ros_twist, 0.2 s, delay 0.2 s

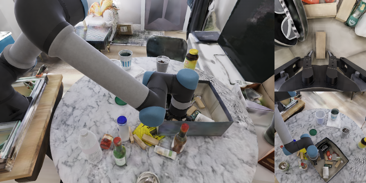R 751 -149 24, -1 0 -100, 83 -56 -1, 40. Camera 516 -519 623, 11 72 -69, 99 -15 0

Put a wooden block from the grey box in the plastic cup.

twist: {linear: {x: 0.002, y: 0.000, z: 0.001}, angular: {x: 0.00, y: 0.00, z: 0.00}}
gripper: {position: 0.040}
